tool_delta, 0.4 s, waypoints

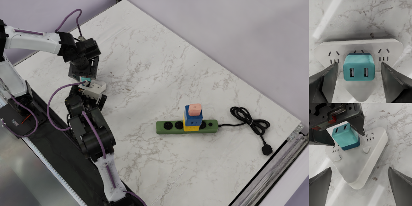R -269 1096 780, 9 23 97, 91 37 -17, 86. L -288 1104 873, 6 92 38, 99 -2 -12, 64. Camera 1175, 0 83 56, 100 0 0

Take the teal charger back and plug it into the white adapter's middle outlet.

R500500500500500500501 L501491459504498500501
